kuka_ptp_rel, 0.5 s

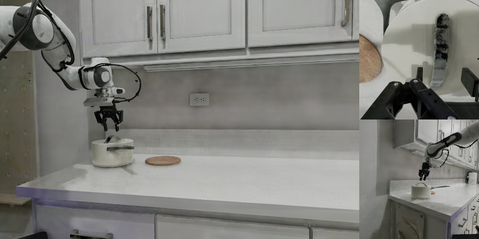R joints 25 13 17 -102 -6 129 1, 514 448 176, 19 16 -97, -67 74 -1, 55. Camera 108 -673 276, 59 80 -5, 80 -59 -1

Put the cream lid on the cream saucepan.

PTP_REL {A1 -0.03, A2 -5.05, A3 -0.60, A4 -0.12, A5 2.05, A6 -4.50, A7 -1.34}
GRIP(54.6)
